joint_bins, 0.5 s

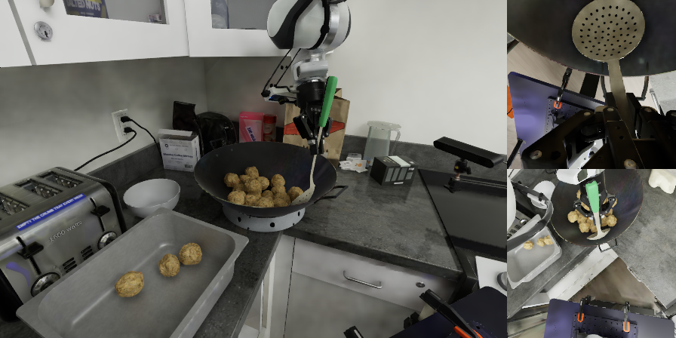R joints 6 18 -13 -103 6 93 156, 499 -41 249, -45 10 -89, 18 -96 -20, 17. Camera 47 362 492, 80 -39 -46, -44 -90 1

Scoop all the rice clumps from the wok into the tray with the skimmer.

128 129 125 124 140 135 122 0
